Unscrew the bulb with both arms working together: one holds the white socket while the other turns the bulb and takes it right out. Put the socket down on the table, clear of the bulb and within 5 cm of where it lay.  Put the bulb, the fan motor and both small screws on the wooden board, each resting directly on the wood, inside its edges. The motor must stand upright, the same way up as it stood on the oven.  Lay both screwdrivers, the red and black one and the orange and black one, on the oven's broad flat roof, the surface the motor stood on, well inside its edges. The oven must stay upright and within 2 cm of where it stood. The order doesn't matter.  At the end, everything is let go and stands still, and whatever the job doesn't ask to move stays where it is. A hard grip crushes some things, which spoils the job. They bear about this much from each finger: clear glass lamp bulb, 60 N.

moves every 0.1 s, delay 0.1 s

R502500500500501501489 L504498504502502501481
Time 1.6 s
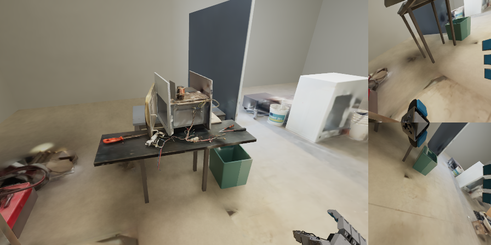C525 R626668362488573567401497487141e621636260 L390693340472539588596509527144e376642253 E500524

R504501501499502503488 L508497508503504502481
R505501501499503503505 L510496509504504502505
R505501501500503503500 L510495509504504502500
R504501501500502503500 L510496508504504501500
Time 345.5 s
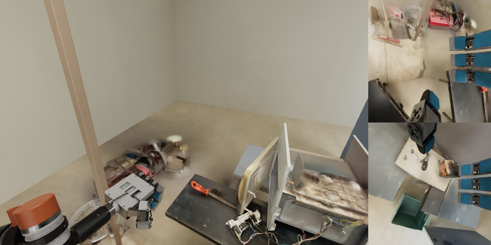C525 R685636355494600501439497421069e676611231 L470638356491599505503495600041e368601303 E500524

R499501486500496500500
R500501486500496500500
R500501486500497500500
R499501486499497500500
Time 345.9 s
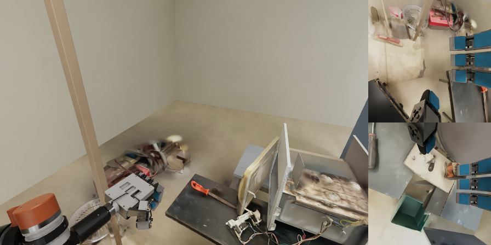C525 R684636349494600501443497418067e678607225 L470638356491599505503495600041e368601303 E500524

R499501486499496499493
R499502486500496499493
R498503486500496500500
R498503486500496500500
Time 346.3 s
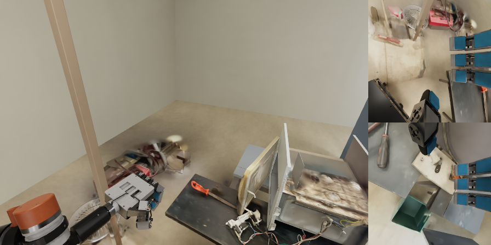C525 R683637343494600501448498415057e680603220 L470638356491599505503495600041e368601303 E500524

R499503486500496500500
R499503486500496500500
R499502488500497499500
R499503488500497499494
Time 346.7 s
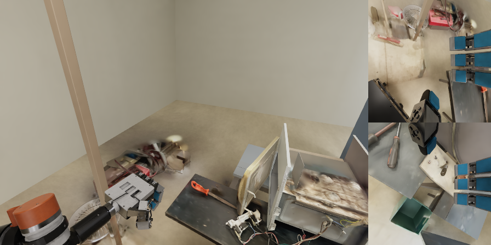C525 R682638338495600501453498412058e680600216 L470638356491599505503495600041e368601303 E500524

R498505488500495500494
R498506487500495500500
R498505487500496499500
R497505487500496500500
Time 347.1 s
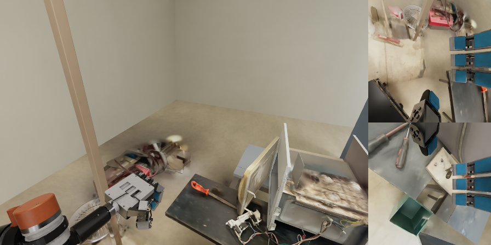C525 R681640333495600501459499409050e681597213 L470638356491599505503495600041e368601303 E500524

R497506487500495500500
R498505490499496499500
R498505490499496499495
R497506489500495500495
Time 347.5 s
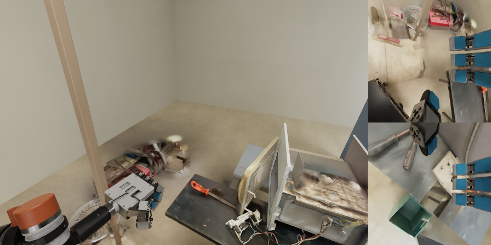C525 R680642328496600500466499406050e681594211 L470638356491599505503495600041e368601303 E500524

R497507488500495500500
R497507488500495500500
R497507489500496500500
R497506490500496499500
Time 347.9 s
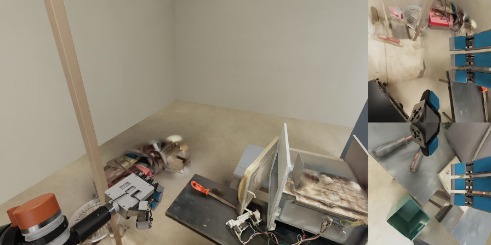C525 R678644323496600501473499404044e681593211 L470638356491599505503495600041e368601303 E500524

R497506490500496499500
R499504494
R499504496500499500500
R498506495500498500500
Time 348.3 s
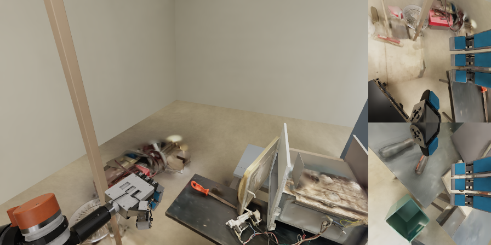C525 R678646320497600501477500403044e681592210 L470638356491599505503495600041e368601303 E500524

R498507495
R499505496
R499505496500499500500
R499504497
